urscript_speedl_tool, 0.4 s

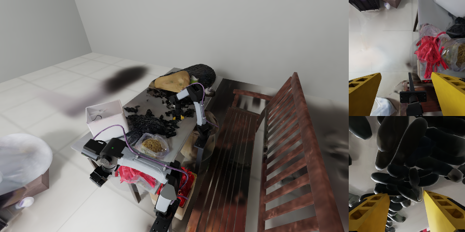R 34 935 1086, 1 100 -1, 99 -1 15, 57. L -309 641 369, -38 90 22, 48 -1 88, 93. Camera 950, 0 64 77, 100 0 0

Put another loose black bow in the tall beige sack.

speedl(in_tool([-0.012, 0.049, -0.139, 0.00, 0.00, -0.34]), a=5) # right
rq_move(110) # right
speedl(in_tool([0.000, 0.000, 0.000, 0.00, 0.00, 0.00]), a=5) # left
rq_move(0) # left
